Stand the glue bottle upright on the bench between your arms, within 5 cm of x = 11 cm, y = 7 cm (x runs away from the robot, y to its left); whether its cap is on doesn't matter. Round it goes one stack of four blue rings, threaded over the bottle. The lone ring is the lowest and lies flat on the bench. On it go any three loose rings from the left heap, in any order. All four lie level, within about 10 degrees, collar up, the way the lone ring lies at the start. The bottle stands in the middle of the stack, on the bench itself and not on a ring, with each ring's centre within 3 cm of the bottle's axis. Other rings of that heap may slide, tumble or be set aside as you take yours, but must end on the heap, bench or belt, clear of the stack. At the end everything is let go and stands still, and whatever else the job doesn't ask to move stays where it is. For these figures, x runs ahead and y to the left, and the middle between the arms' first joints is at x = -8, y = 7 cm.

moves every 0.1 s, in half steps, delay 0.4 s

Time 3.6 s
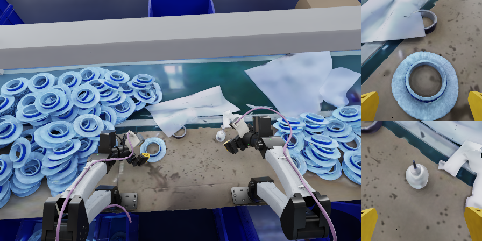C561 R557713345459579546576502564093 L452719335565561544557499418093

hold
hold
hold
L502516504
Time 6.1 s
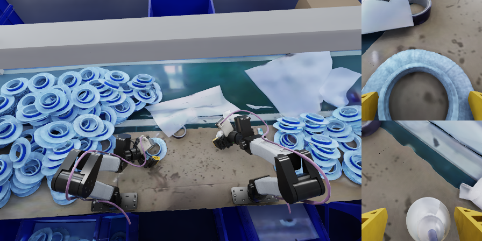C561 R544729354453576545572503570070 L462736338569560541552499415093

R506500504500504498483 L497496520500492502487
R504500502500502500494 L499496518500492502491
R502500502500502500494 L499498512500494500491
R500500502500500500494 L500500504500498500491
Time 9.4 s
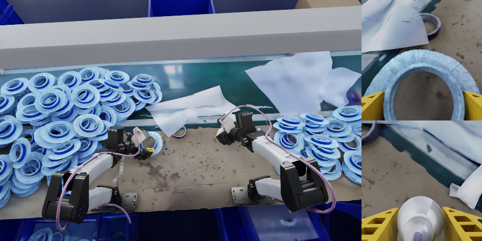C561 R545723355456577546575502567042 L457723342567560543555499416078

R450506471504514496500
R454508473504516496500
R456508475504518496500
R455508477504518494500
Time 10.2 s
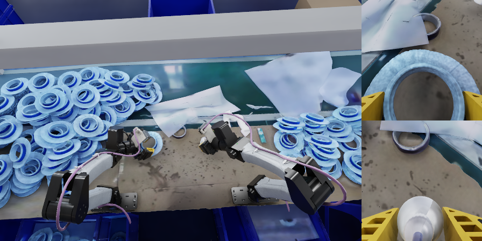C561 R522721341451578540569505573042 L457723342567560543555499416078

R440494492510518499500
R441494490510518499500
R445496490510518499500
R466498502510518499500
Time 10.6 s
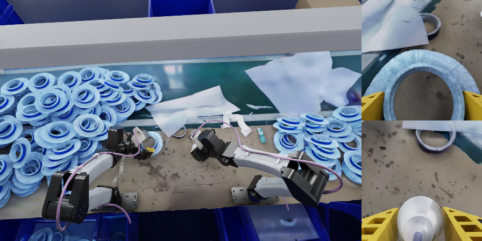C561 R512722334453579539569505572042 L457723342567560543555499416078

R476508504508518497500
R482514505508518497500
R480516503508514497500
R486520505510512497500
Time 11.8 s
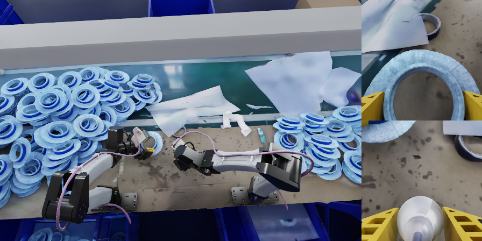C561 R494725326455579541572505570042 L457723342567560543555499416078

R517524511508508495500
R519522509508508495500
R521524509508508493500
R523524510508508493500
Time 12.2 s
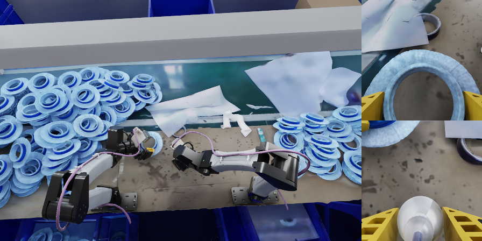C561 R492726326454578542572506569042 L457723342567560543555499416078

R523526510508508493540
R522522507507508492540
R514512507504506494525
R508506505
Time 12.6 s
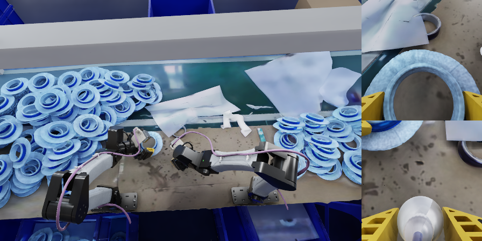C561 R492726327453577542572506569042 L457723342567560543555499416078

R504504502
R504504498
R504504496
R502502496
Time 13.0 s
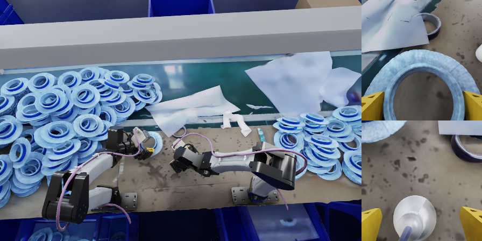C561 R494729328456577546574502567083 L457723342567560543555499416078

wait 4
R509488491
R517474481
R528456470500500500505
R536438466500500500505
R544434467 L510488495500494498490
R554442467500502496500 L521476489500488498490
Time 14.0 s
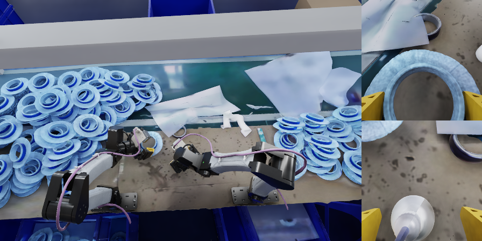C561 R494729327457578546575501567084 L457723342567560543555500416078

R566452474502498496500 L535460482500480498490
R576460479502496496500 L541456479498474498490
R587474490504492496500 L539458478494466498490
R588482498506488498500 L531468478488460497490
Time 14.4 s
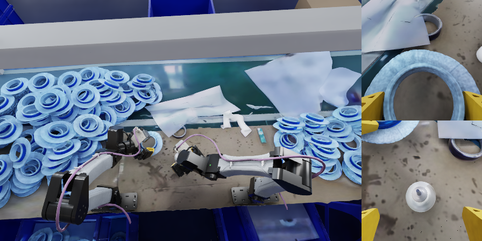C561 R497720322454576546573503568089 L457722342567560545556500417078

R588492502506484498500 L529476480486458499490
R584496503506480500500 L529476484486456501490
R578496501506474502500 L533472488490456501490
R574498497506470502500 L539464492494456500490
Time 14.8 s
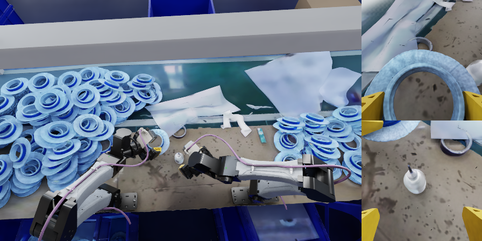C561 R507712319451573547572504569089 L467711338566554552560504420078

R571498493506468502500 L540470495498458500490
R561500486504464502500 L538482496498460500490
R539504480502466500500 L520494505498466502490
R528506476500466500500 L516494507500468502490
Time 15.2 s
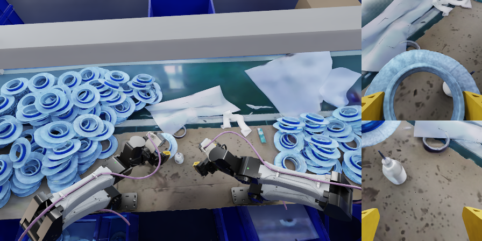C561 R522710322447569550571503571089 L477708332560556556568500427078

R522504473500466502500 L518490507502472502490
R525502478500470502500 L524490502502478502490
R520500477502472504500 L520490501502482500490
R504498474502472504500 L510492507502482500490
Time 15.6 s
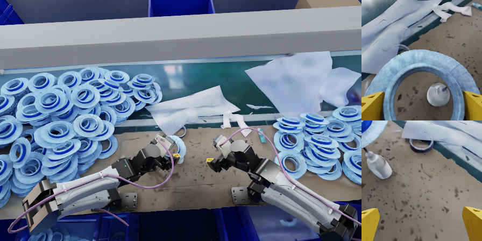C561 R533709325443565551567501574089 L485706328554557562576499435078

R500498474502474506500 L510492507502484502490
R500496476502476506500 L512490505502486502490
R505494480502480506500 L514490503502488502490
R505494482502480506500 L512492503502488502490
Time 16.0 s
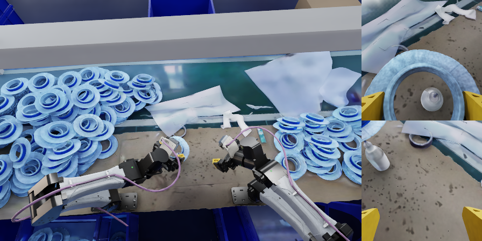C561 R539709325441565548563500577089 L489706326550557565580499440078

R503492482501480508500 L512496503502488504490
R497490482503480508500 L510496503502490504490
R491488481501480508500 L504494504502492504490
R487488481501482508500 L500494506502492504490
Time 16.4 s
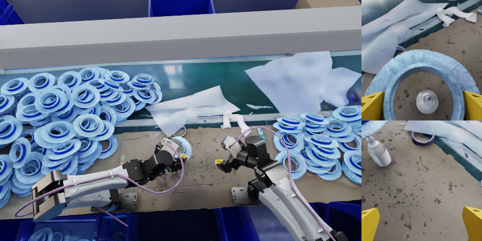C561 R542710325439565546560500580089 L491706326548556567582498443078

R487488483501486508500 L497494508502492504490
R487488485502488506500 L497494508502494504490
R489488487502488506500 L498496506502494506490
R491488489502490506500 L500496506502494506490
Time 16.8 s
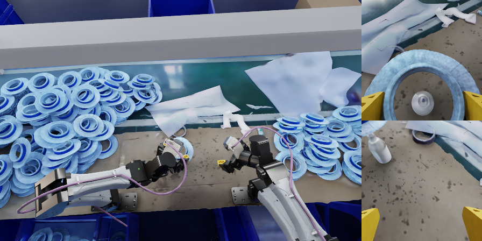C561 R543710324437564544558500582089 L493706325547556568583498444078

R492488493502494506500 L500498506502494504490
R496490498 L498502502
R498490500 L496504500
R500494502 L498502500
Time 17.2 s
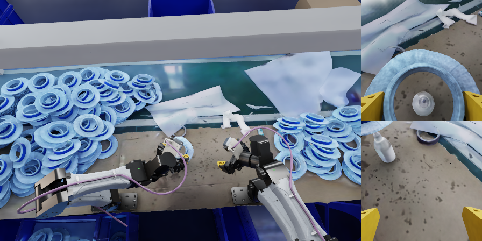C561 R542710323435564541554501584089 L493705326546556569584498445078

R500494504
R502494504
R502496504
R500496504
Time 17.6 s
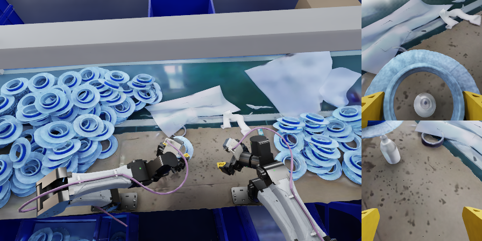C561 R542709322433562540552502585089 L493705326544556570585500447078

R500496502
R500496502
hold
hold
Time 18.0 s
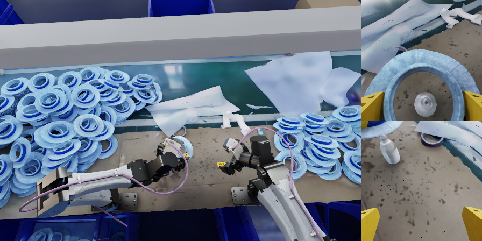C561 R542709322433562540553502585089 L492705326544557570585500447078

hold
hold
L502516498
L504534496500502500490
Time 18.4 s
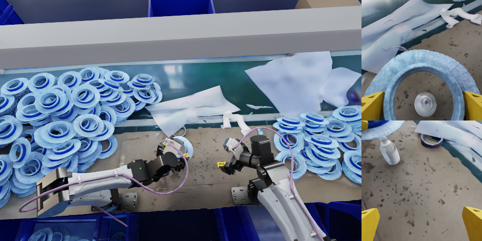C561 R542709322433562540553502585089 L492705326544557570585500447078

L506558496
L504574494
L500586494
L502576496502502494490
L504544500505500490490
L506534500505500486490
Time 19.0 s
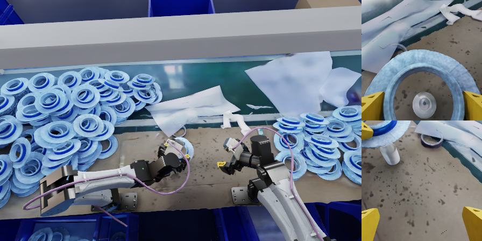C561 R542708322433562541553502585089 L493710326543558569585502447078

L506530500505500486490
L500540498505500490490
L496532496503500492490
L496522496503500492490
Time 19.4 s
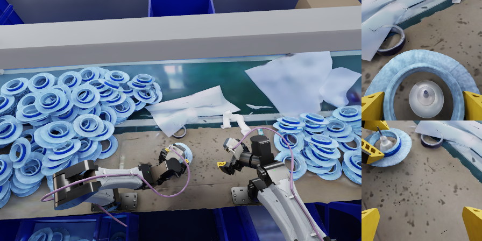C561 R542708322433562541553502585089 L493723325541560569584504446078

L498516498503500492490
L494522496502500494490
L490524493
L488522493
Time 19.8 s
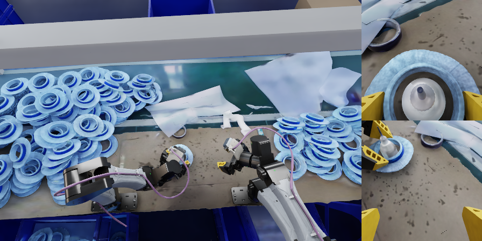C561 R542708322433562541553502585089 L494728325542559569584502446078

L488520493
L486522493
L486520493
L486514495
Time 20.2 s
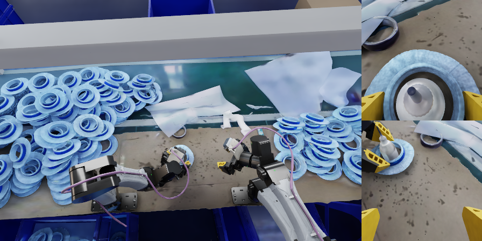C561 R542709322433562541553501585089 L494731326543558569584501446078

L488506495
L486506495
L486508495
L484508495502500500516
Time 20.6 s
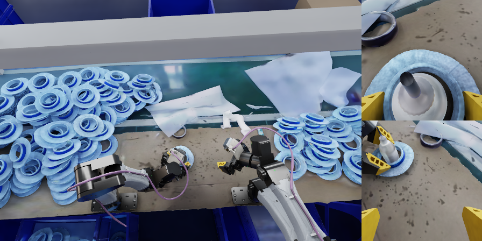C561 R542709322433562541553501585089 L494733325544558569584501446078

L488508495502500500516
L494504498502500500512
hold
hold
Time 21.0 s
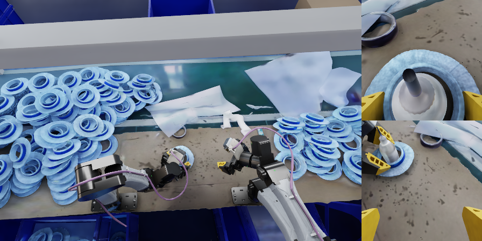C561 R542709322433562541553501585089 L494733325544557569584500446080

hold
hold
hold
hold
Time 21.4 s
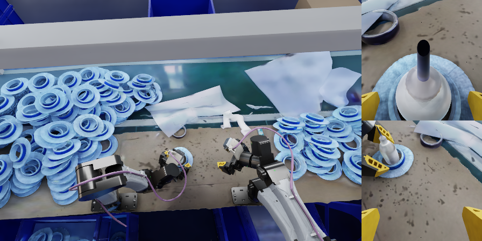C561 R542709322433562541553501585089 L493733325544556570584500446092

hold
L491492487
L482482473
L471466458
L461454451
L449454453496494502500
L437464454495492510500
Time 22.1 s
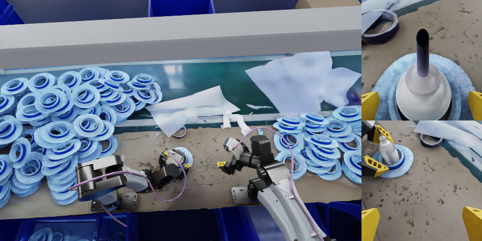C561 R542709322433562541553501585089 L493734324544556570584501446092

L422472467493486516500
L411478478493482522500
L402482500490476525500
L403478514490474527500
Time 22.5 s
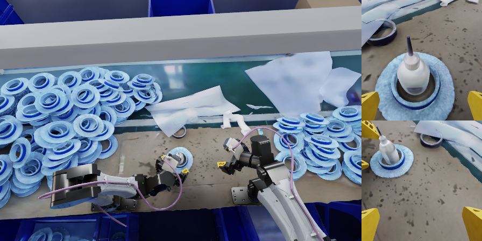C561 R542709322433562541553501585089 L491724316550552569582497443092

L408470526490474525500
L410464532490472523500
L408464534490472523500
L410464530489474521500
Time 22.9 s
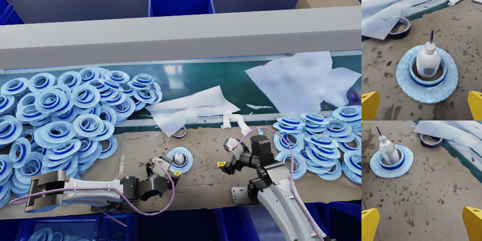C561 R542709322433562541553501585089 L481719312544556570585499448092

L412464528487476521500
L414464525487480521500
L418464523485482521500
L419464519485486521500
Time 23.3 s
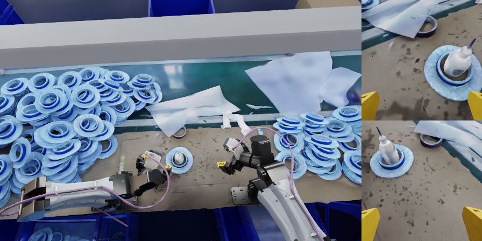C561 R542709322433562541553501585089 L469714317529561574592505461092

L421464519485486519500
L423462517485488519500
L425462515485490517500
L427462515485490517500
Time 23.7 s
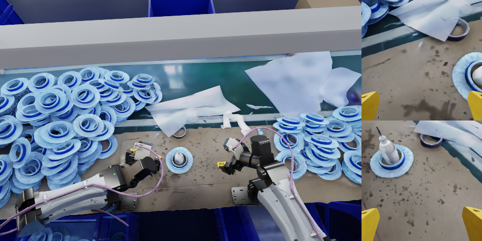C561 R542709322433562541553501585089 L457708324512565575597509476092

L427462515487490515500
L429462515487492515500
L431466518485492515500
L433466518485494513500
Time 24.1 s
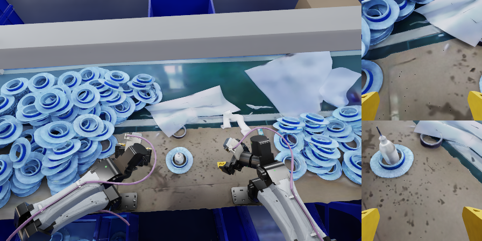C561 R542709322433562541553501585089 L445704329498569573598516488092

L435466520485494513500
L437468520487494511500
L439466520487496511500
L438466522489496509500
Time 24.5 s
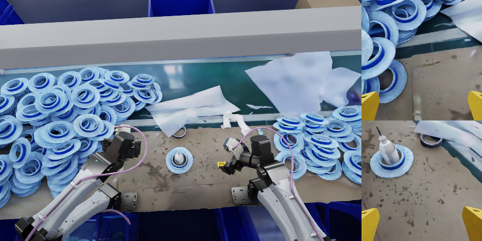C561 R542709322433562541553501585089 L433698334485570570598521499092

L438464524490496507500
L438462526493494508500
L438462530493494508500
L438462532496494506500
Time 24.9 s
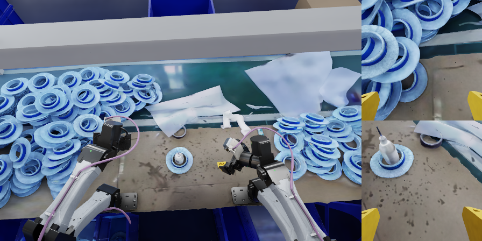C561 R542709322433562541553501585089 L421696339473573563596529507092

L435460538498494506500
L439458538502496506500
L460462531
L466462530506502502500
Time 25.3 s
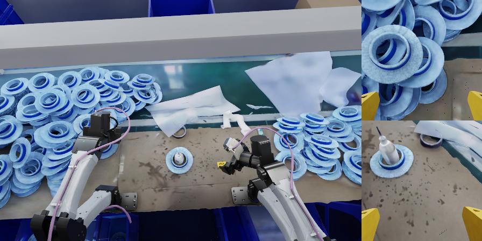C561 R542709322433562541553501585089 L409694343464575555593535513092

L470462530506500502500
L468462532506498502500
L470464528508500503500
L477466521508500501500
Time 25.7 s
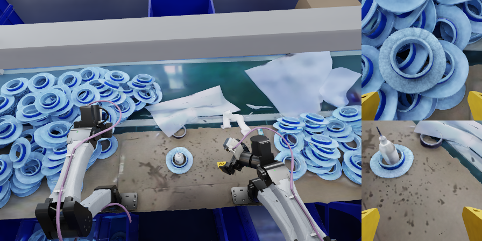C561 R542709322433562541553501585089 L400693347458576550590539517092

L481466517508500501500
L483464519508500501500
L481466519508500501500
L479466519508500501500
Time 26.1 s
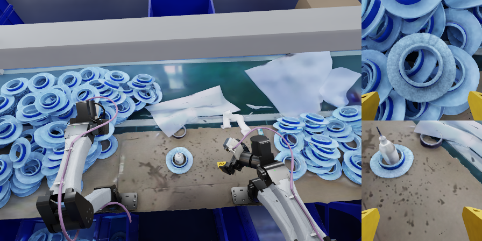C561 R542709322433562541553501585089 L395692350455576548589541519092

L479466519508500501500
L483466519508500501500
L487468517508502501500
L491470513508502499500
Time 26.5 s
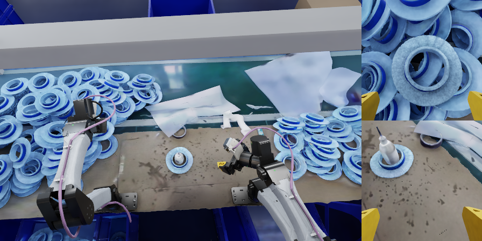C561 R542709322433562541553501585089 L393691351454576547589542520092

L493468510508502499500
L495468510508502499500
L495470512508502499500
L495472510508502499500
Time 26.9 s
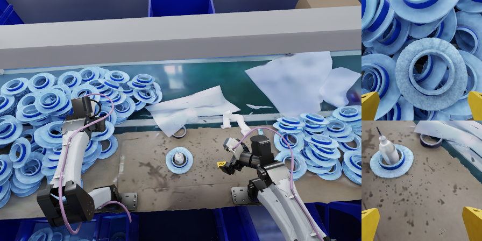C561 R542709322433562541553501585089 L391691352453575546588542520092

L497478508506502498500
L500488504
L502494500
hold
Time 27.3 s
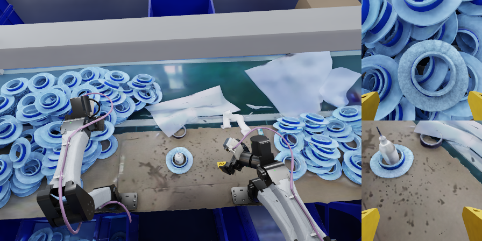C561 R542709322433562541553501585089 L390689353453575547588542521092

hold
hold
L498518498
L496536498
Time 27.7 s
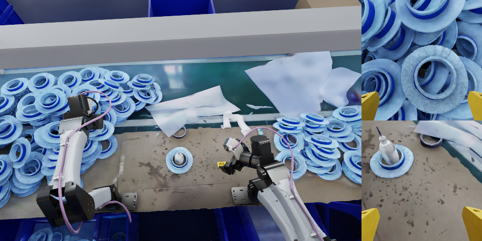C561 R542709322433562541553501585089 L390687354454574549589541521092

L494560498
L494580496498500502500
L496574496
L498560502
L495548510
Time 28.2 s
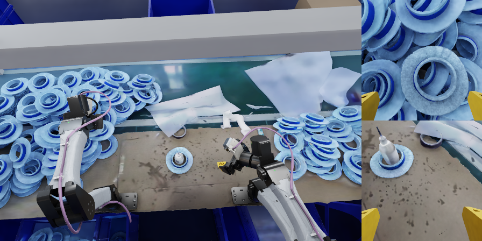C561 R542708322433562541553501585089 L390689354454574549589541521092

L495546512
L493538520
L492532526
L490524529
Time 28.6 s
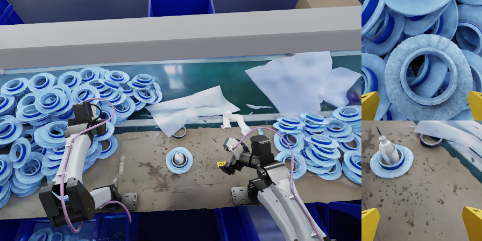C561 R542708322433562541553501585089 L389698353454574548589542521092

L488514533
L488508527
L489506519
L493508510
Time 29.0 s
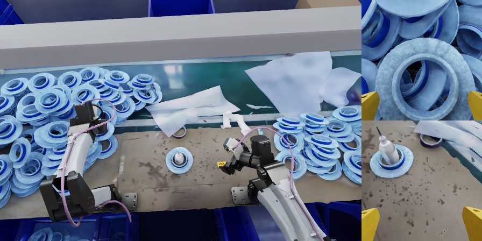C561 R542708322433562541553501585089 L389703356454574548588542521092

L496510506
L500512504
L500514502
L500514500498500500476
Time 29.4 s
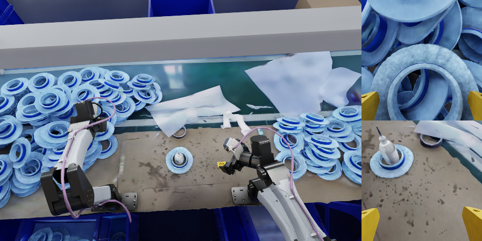C561 R542708322433562541553501585089 L387704359453574548588542521092

L500516500498500500476
L500514500498500500487
L500514498498500500491
L500514496498500500491
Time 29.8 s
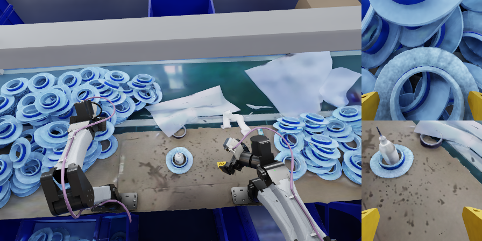C561 R542708322433562541553501585089 L387703359453573549588542521087

L500512494498500500491
L508498495
L516484495
L526468496
